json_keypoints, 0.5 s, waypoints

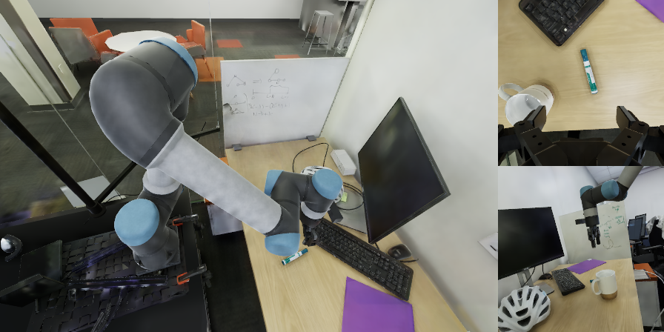R 508 -110 230, 0 0 -100, -13 -99 0, 85. Camera 199 -349 913, 24 63 -74, 95 -30 5
{"arm": {"points": [507.3, -110.8, 349.8, 514.7, -58.3, 230.0, 501.1, -162.4, 229.5]}}

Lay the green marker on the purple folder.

{"arm": {"points": [523.3, -139.2, 201.5, 515.2, -87.0, 81.6, 531.0, -190.8, 81.4]}}
